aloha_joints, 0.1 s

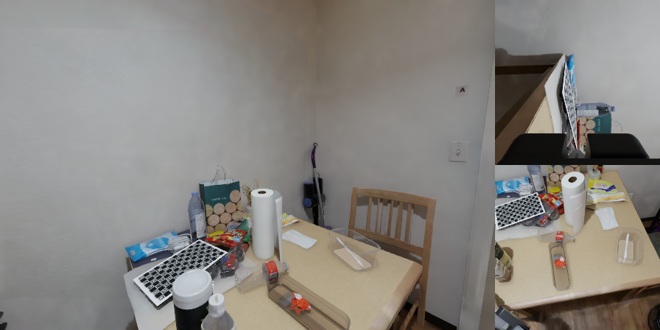R joints 46 178 142 35 48 -87, 581 373 62, 100 -3 -1, 1 -4 100, 0. Camera 164 455 525, 79 -60 -14, -61 -79 -4
[0.798, 3.105, 2.476, 0.612, 0.832, -1.520, 0.00]

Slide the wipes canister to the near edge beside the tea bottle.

[0.751, 3.075, 2.392, 0.660, 0.779, -1.525, 0.00]
